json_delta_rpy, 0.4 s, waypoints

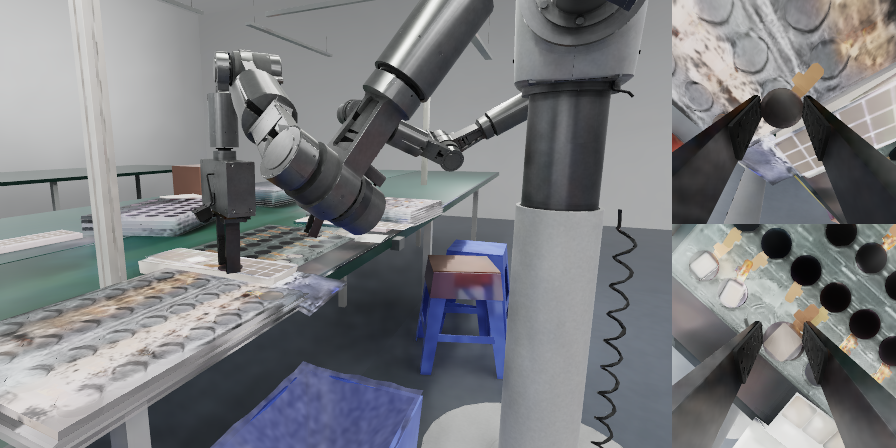R 545 43 53, 29 26 -92, 67 -75 -1, 39. L 506 405 68, 1 1 -100, 83 -56 0, 39. Camera 30 966 266, 43 -88 -18, -90 -43 -1

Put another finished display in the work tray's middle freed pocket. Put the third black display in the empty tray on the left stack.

{"right": {"position": {"x": 0.2, "y": 41.4, "z": -19.7}, "rotation": {"roll": -0.1, "pitch": 0.0, "yaw": 2.4}, "grip": 0.37}, "left": {"position": {"x": -3.8, "y": 9.2, "z": -21.7}, "rotation": {"roll": -0.2, "pitch": -0.1, "yaw": -0.2}, "grip": 0.36}}
